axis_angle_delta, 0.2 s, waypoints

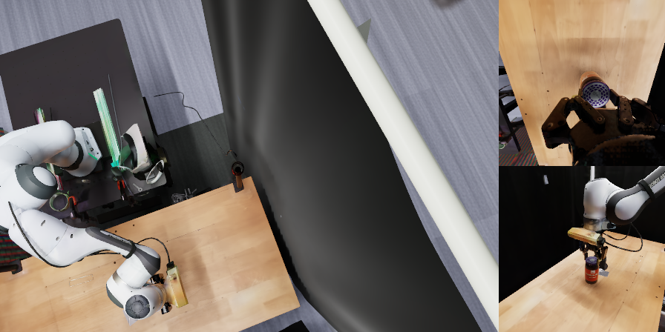R 627 256 133, 0 2 -100, 100 4 0, 66. Camera 543 613 1545, -20 6 -98, 29 96 0

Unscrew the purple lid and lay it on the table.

position: 1.1 -0.2 -0.2; rotation: -0.96 0.02 -0.28 1.1; gripper: 2.5
